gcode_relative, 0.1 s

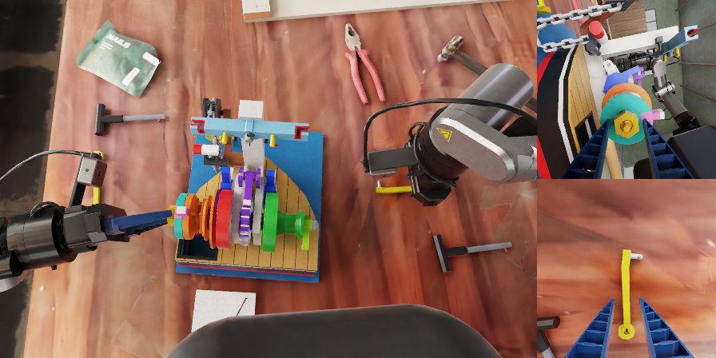R 399 -297 23, 2 0 -100, 100 -1 2, 31. L 335 135 134, 13 -99 5, -19 3 98, 40. Camera 134 -7 775, 37 -3 -93, -7 -100 0

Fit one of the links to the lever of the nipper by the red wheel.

T1 G91 G1 X-0.4 Y0.6 Z-3.6 A0.0 B0.0 C0.0 S30.6
